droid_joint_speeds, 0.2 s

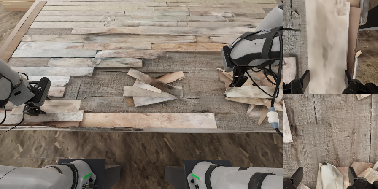R joints 3 -4 -19 -142 -10 138 -93, 451 -445 152, -1 -8 -100, 100 -9 0, 90. L joints -4 -17 37 -162 23 146 100, 311 487 100, -3 2 -100, -100 -3 3, 70. Camera 72 4 706, 46 0 -89, 1 -100 0

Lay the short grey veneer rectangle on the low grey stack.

[0.00, 0.00, 0.00, 0.00, 0.00, 0.00, 0.00, 0.00, 0.01, 0.37, 0.57, 0.29, -0.18, 0.16, 0.73, 0.36]
